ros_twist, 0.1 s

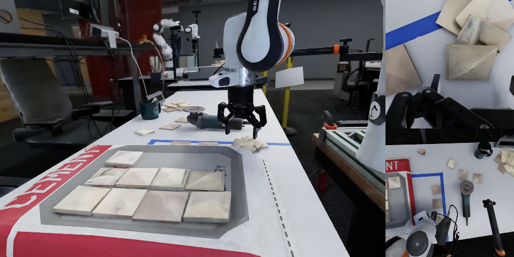R 314 -188 59, -2 -7 -100, -93 37 -1, 89. Camera 307 488 310, 22 -92 -31, -97 -22 -6

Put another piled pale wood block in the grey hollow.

twist: {linear: {x: 0.001, y: -0.003, z: -0.057}, angular: {x: 0.00, y: 0.00, z: 0.00}}
gripper: {position: 0.089}
